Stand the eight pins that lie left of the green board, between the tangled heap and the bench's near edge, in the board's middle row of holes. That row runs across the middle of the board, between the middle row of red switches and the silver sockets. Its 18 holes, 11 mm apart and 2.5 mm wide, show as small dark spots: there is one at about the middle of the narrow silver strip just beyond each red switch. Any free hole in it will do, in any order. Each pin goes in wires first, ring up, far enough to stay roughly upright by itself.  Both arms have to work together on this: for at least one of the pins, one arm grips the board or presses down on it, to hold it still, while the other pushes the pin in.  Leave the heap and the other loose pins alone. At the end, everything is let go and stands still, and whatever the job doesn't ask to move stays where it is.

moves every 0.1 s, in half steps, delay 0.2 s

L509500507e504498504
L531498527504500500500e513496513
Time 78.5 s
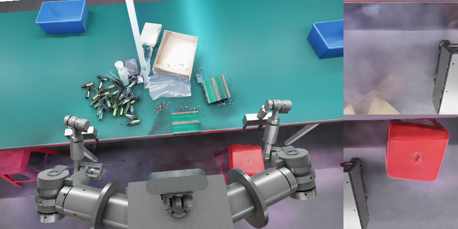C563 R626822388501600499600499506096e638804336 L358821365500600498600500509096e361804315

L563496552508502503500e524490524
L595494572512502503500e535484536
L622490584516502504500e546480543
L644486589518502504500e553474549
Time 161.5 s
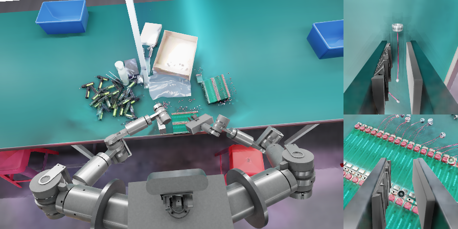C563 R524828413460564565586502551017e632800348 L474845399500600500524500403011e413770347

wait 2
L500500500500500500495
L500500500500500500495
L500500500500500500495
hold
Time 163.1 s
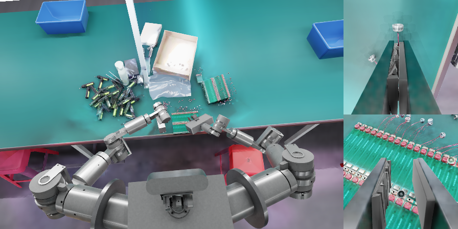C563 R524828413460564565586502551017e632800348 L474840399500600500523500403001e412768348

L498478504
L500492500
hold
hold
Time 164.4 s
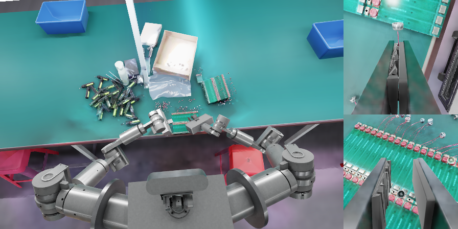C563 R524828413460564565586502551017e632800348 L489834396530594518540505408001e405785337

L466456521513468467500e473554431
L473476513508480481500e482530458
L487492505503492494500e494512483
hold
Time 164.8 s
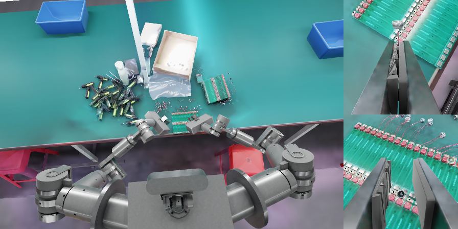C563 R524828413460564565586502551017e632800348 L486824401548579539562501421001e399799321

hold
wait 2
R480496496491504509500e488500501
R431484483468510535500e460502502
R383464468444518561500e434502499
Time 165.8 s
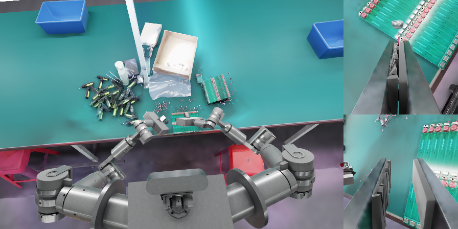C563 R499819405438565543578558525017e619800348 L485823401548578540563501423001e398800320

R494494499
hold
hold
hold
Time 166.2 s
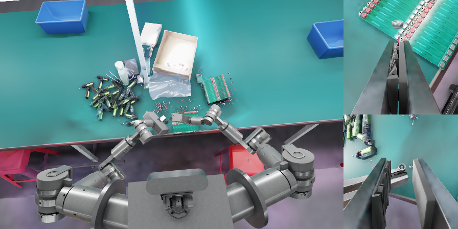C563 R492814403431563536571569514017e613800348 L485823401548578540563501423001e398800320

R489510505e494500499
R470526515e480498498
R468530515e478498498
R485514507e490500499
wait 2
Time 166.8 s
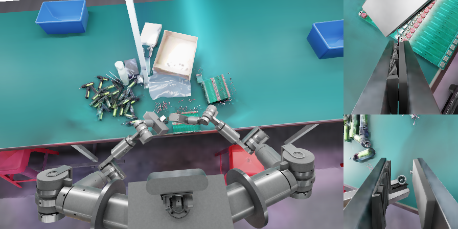C563 R487818406431563536571569513017e610799348 L485823401548578540563501423001e398800320

hold
hold
R498500500500500500489 L500500500500500500490
R498500500500500500489
hold
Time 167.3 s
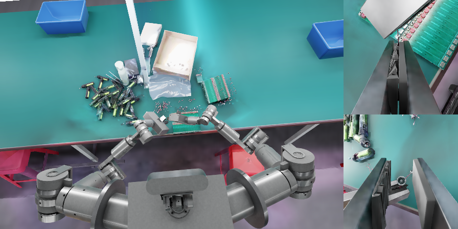C563 R487818406431563536571569514013e609799348 L485823401548578540563501423000e398800320

hold
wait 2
R500500500500500500508 L500500498500500500540
L500500500500500500540
L500500500500500500521
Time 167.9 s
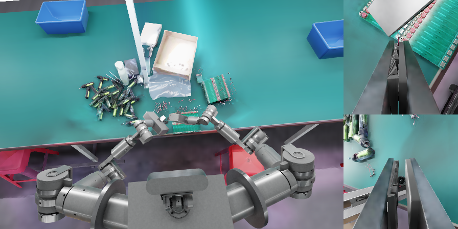C563 R487819406431563536571569514006e609799348 L485823401548578540563501423000e398800320

hold
hold
hold
hold
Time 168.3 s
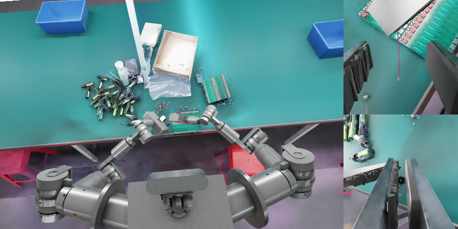C563 R487819406431563536571569514006e610799348 L485823401548578540563501423041e398800320

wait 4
R512508503509496493500e508500501
R543528510529490473500e523498508
R580546524549484451500e538494518
R603544536560482438500e548490523
R610530541563484436500e550488523
R597514538551486447500e546490519
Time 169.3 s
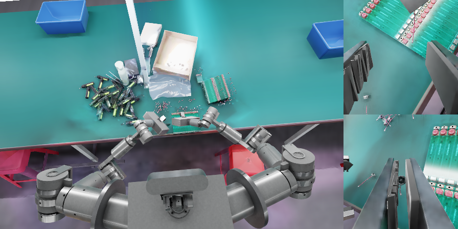C563 R499825410445568549584541536006e615798350 L485823401548578540563501423041e398800320

R562504524531492467500e531492511
R523500508511496487500e512496505
R504500500
hold
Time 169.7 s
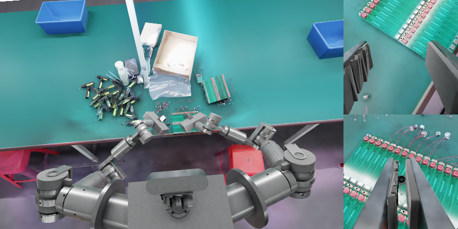C563 R516828416463565566587499550006e622797354 L485823401548578540563501423041e398800320

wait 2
R505502492e505504494
R512506479e515508487
R514508477498500502500e517508488
R509506489e511504493
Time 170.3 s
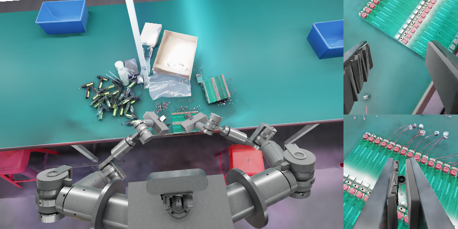C563 R517828415463565566586498550006e623797353 L485823401548578540563501423041e398800320

R502502498
hold
hold
hold
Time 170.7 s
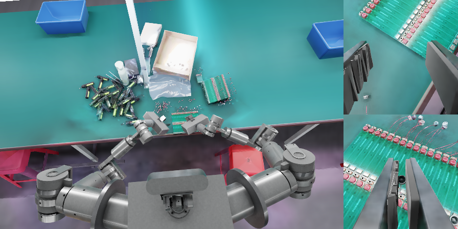C563 R518829413462565566586499550006e625798352 L485823401548578540563501423041e398800320

R500502500
hold
R500502500
R500502500
R500504498e499510486
R500504498e499510486
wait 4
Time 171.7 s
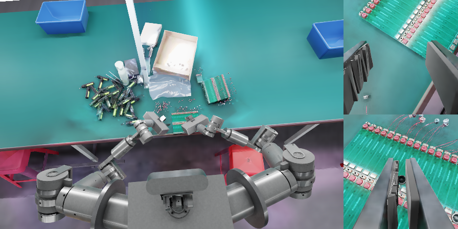C563 R518830412462565565586500550006e625799350 L485823401548578540563501423041e398800320

L498508502496500502500e504496504
L491530507489498511500e516484520
L483550512480496522500e530468537
L473558513473494531500e541454550
L461552508468492535500e547442557
L452540501466490537500e547436557
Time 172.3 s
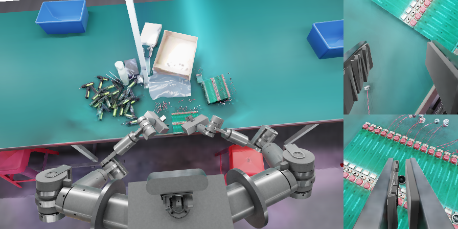C563 R518830412462565566586500550006e625799350 L482832402536588531565500424041e402795325

L446524497466490537500e547434553
L448508493471492531500e540438544
L459498490478494524500e529452531
L475494493486496515500e518470518
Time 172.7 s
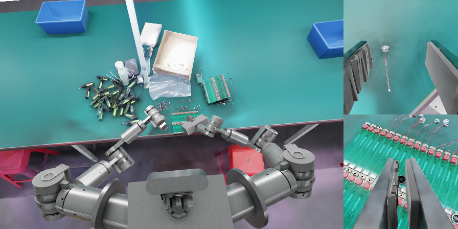C563 R518830412462565566586500550006e625799350 L470840401509599508570500429041e412783336

L492496499495498506500e507488507
hold
hold
hold
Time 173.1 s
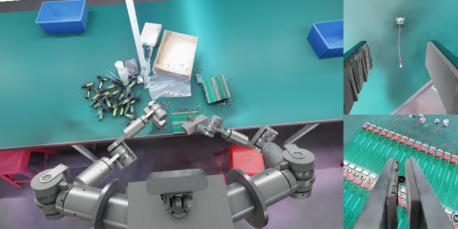C563 R518830412462565566586500550006e625799350 L466839400499600500572500431041e415777340

hold
L500502500500500500469
R500500500502500502500 L500504500500500500469
L500506500500500500490
R502504500 L502506500
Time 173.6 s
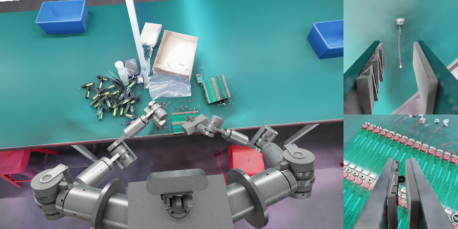C563 R518830412462565566586500550006e625799350 L466840400499600500572500431018e416777340

L502506500
R500502500 L500508500e487500507
L500508500e485498509
R500502500 L498506504
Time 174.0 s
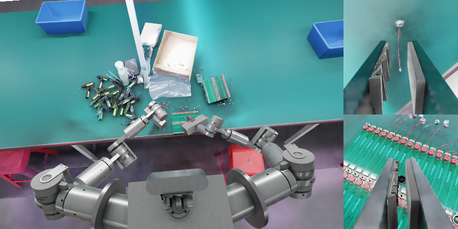C563 R518830412462565566586500550006e625799350 L466841400500600500572500431013e416777340

hold
R500502500 L500502500
R500504500 L500504500
L500506500
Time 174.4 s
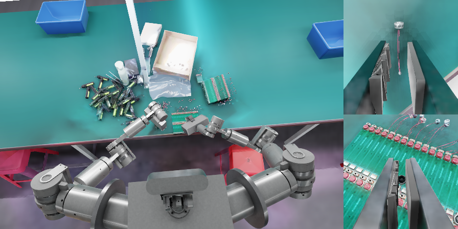C563 R518830412461564566586500550006e626799349 L466842400499600500572500431013e414777341

R500504500 L498504500
L498504500e487500505
L500506500e487498507
R500504500 L498504502
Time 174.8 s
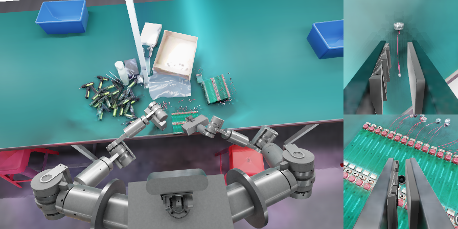C563 R518831412461564566586500550006e626800349 L466843400500600500572500431013e414777341

R500506500e501508490
R500506498e501508488
R498506498 L500502500
R500504500
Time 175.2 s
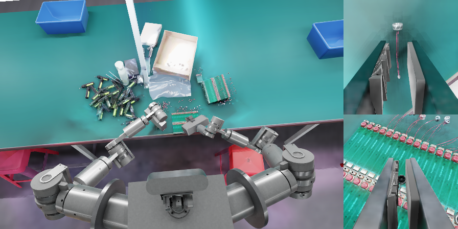C563 R518832412462564566586500550006e626800348 L466843400500600500572500431013e413776342

hold
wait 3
R498504500 L500504500
R500506500 L498506500
L498506500
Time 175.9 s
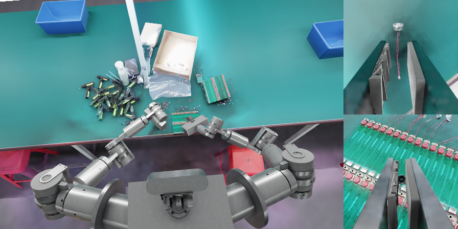C563 R518832412462564566586500550006e626801348 L466844400500600500572500431013e413776342

L500504500
R500500500500498500514
R500500500500498500506 L500502500
hold
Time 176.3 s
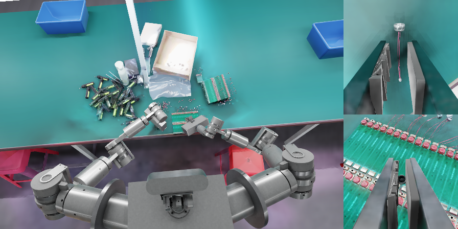C563 R518833412461564566586500551011e626801347 L466845400500600500572500431013e413777342

Le491498505
L500500500500500500495e491498505
L498500502500500500495
L500500500500500500495
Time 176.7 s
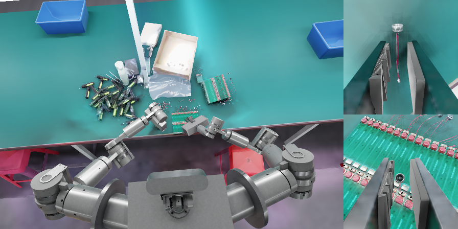C563 R518833412461564566586500551013e626801348 L466845400500600500572500431013e412776342

L500500500500500500495
hold
hold
hold
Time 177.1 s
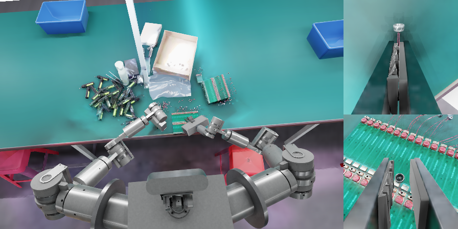C563 R518833412461564566586500551013e626801348 L466845400499600500572500431001e412776342

R500492500 L500488500
R500484500 L500476500
R500484500 L500476500
R500484500500500500505 L500476500
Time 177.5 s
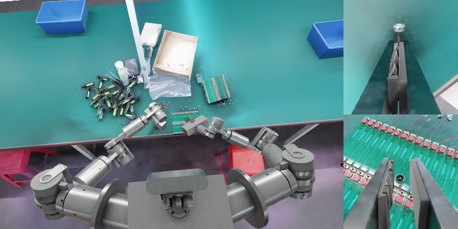C563 R518832412461565566586500551013e626801348 L466843400499600500572500431001e412776342

R500482500500500500505 L500474502
R498482502 L500476502
R498490502 L500488500
hold
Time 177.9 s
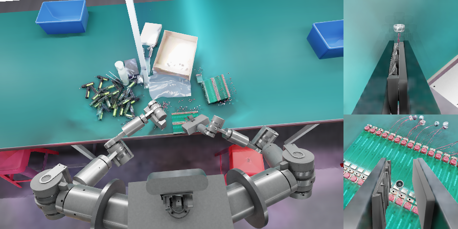C563 R518829412461565566586500551017e626800349 L466839400499600500572500431001e412775343

hold
hold
L508502501502502496500e496508496
L526506503509506487500e490526483
L548506501518510478500e479548468
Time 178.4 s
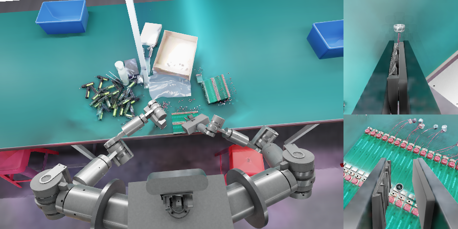C563 R518828412461565566586500551017e625800349 L466837400499600500572500431001e411775344

L559500498525510470500e472562453
L560486498532510463500e466572440
L553470497534510461500e462572434
L539454496532506463500e464564434
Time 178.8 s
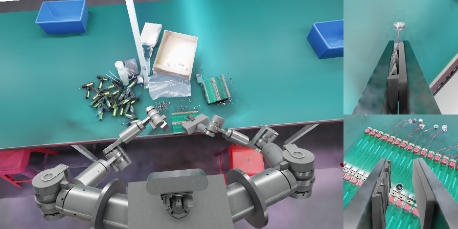C563 R518828412461565566586500551017e625800349 L478836401520597516567499426001e407785336

L522446496529502469500e468554439
L508452497524500476500e473540449
L500470496514500485500e483524468
L496492496505500494500e493510487
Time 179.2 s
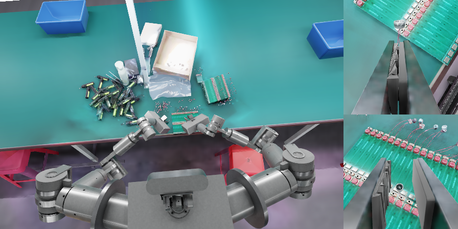C563 R518828412461565566586500551017e625800349 L485827402543583535564500423001e400797324

hold
hold
hold
hold
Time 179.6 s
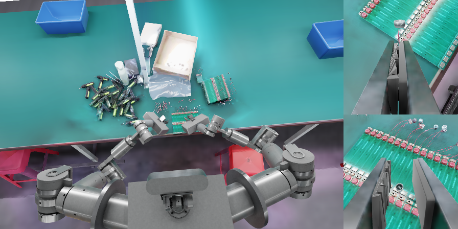C563 R518828412461565566586500551017e625800349 L485823401548578540564500423001e398801319

R488500495493502507500e496500500
R457492484475508528500e482502498
R424478474453514548500e464502496
R405460468440518558500e454502495
R405444468440520560500e454500493
R418438474447518553500e460500494
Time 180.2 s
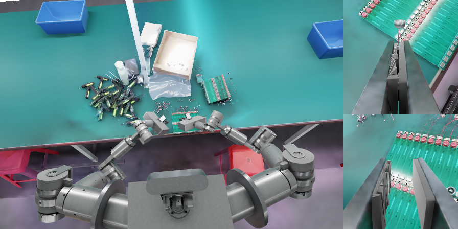C563 R509825409451567555586527544017e621800349 L485823401548578540564500423001e398801319

R451456485464510535500e474500495
R482482496487504513500e490500499
hold
hold
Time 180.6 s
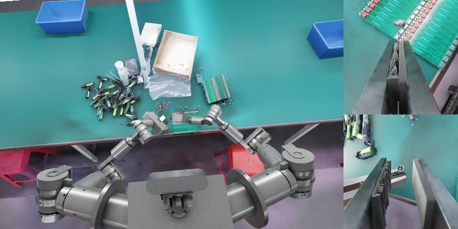C563 R492814403431563536571569515017e613800348 L485823401548578540564500423001e398801319

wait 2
R489510505e492500499
R471526513e478498498
R469530513e476498498
R483514504e488498499
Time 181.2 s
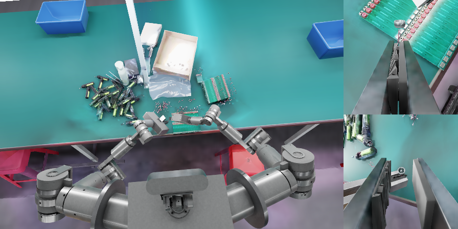C563 R491815404431563536570570514017e613800348 L485823401548578540564500423000e398801319

R496502500
hold
hold
hold
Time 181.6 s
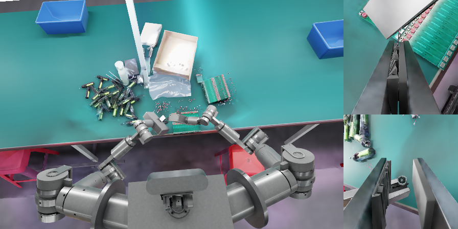C563 R487818406431563536570570514017e609799348 L485823401548578540564500423000e398801319

R500500500500500500489
R500500500500500500489
hold
hold
hold
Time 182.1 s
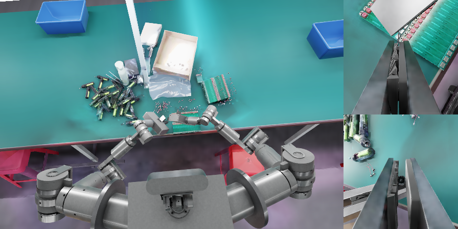C563 R487818406431563537571569514006e609799348 L485823401548578540564500423000e398801319

hold
R500500500500500500508 L502500500500500500540
L502500500500500500540
L500500500500500500520
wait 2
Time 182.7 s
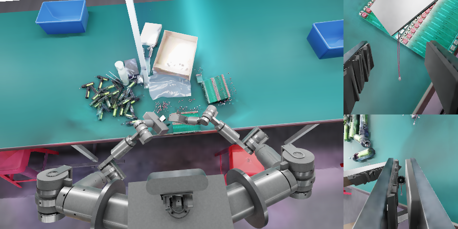C563 R487818406431563536571569514006e609799348 L485823401548578540564500423041e398801319

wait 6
R510508503507498493500e504498502
R535528512527490473500e515496510
R564544522549484453500e528494517
R585542533562482442500e538492520
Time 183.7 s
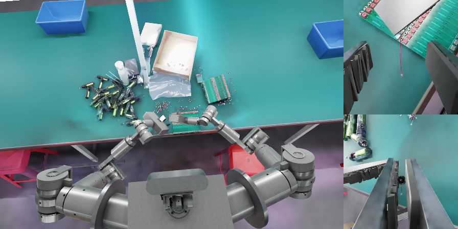C563 R488819406432563537572568516006e610799348 L485823401548578540564500423041e398801319

R591528539562482440500e538490520
R579512536551486449500e532490517
R548502523533492469500e521494510
R519500510513498489500e510498505
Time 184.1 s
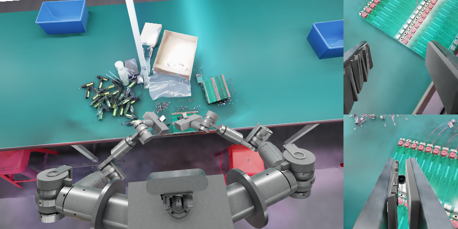C563 R507827413456566561587514547006e617798352 L485823401548578540564500423041e398801319

R504500502
hold
hold
hold
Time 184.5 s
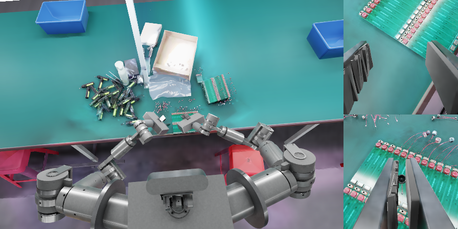C563 R511827415461564566587502550006e619797353 L485823401548578540564500423041e398801319

R505504492e506504497
R514510477e517508490
R516510476498500502500e519510488
R507506489e511506493
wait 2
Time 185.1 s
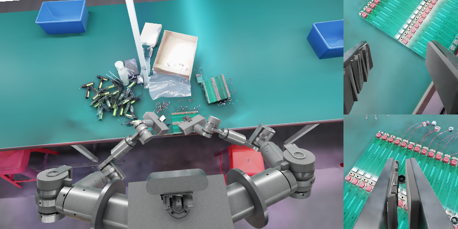C563 R513829412460564566587502550006e622798352 L485823401548578540564500423041e398801319

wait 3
R500502500500498500500
hold
R502502500
R500504500e497510486
Re498512484
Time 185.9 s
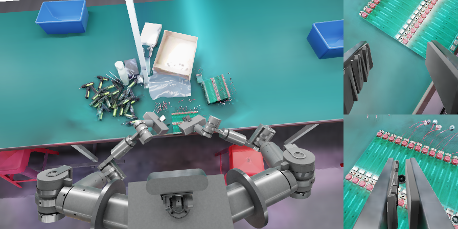C563 R513829412460564566586503550006e622798351 L485823401548578540564500423041e398801319

hold
hold
hold
hold
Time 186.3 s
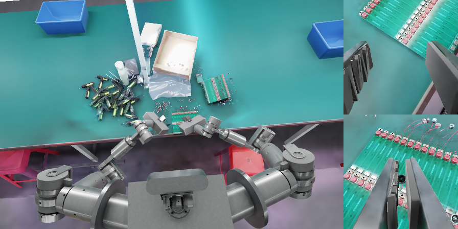C563 R513829412460564566586503550006e622800349 L485823401548578540564500423041e398801319

L498502500500502502500e499498506
L492508499501508508500e497494512
L482516500502516516500e494492518
L474526499502524522500e490488523
L464530498501530526500e485486529
L454532497503534530500e483482532
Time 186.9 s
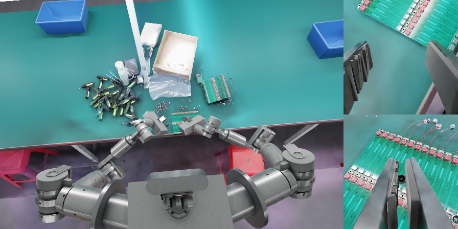C563 R513829412460564566586503551006e622800349 L482826401545581537556506418041e397799322

L446534499501540534500e480480536
L438534498498542536500e480476540
L432528499499544534500e478474538
L426524499495546534500e476474538
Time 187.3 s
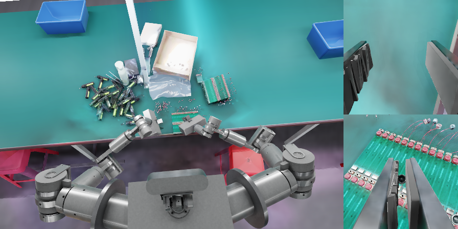C563 R513829412460564566586503551006e622800349 L474832400535590528532516407042e394796328

L424520498493544531500e478472538
L424514498491544529500e477474534
L428510499489540525500e479474532
L432504499490536521500e479476528
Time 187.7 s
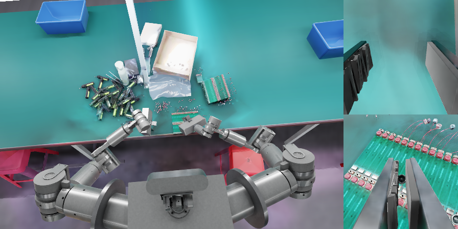C563 R513829412460564566586503551006e622800349 L456839399516598513490515402042e388790337

L440500498490532517500e482480522
L450498497491526513500e486482519
L462498498493518509500e488486515
L478498500495510506500e493492509
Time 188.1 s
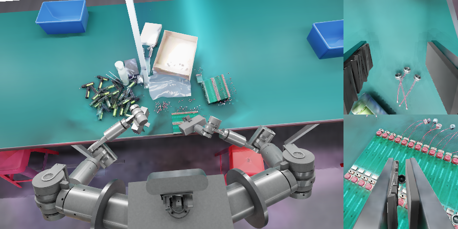C563 R513829412460564566586503551006e622800349 L443840398504600503462504407042e385785342

L492500499e500496504
hold
hold
hold
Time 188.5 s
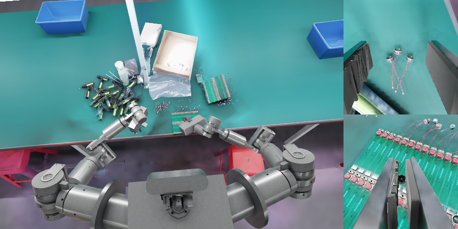C563 R513829412460564566586503551006e622800349 L439839398500600500456500410042e383784344

hold
R502500498 L500502500500500500472
R502500498502500500500 L500504500500500500472
L500504500500500500490
R500502498500498500500 L500506500
R500502500 L500506500
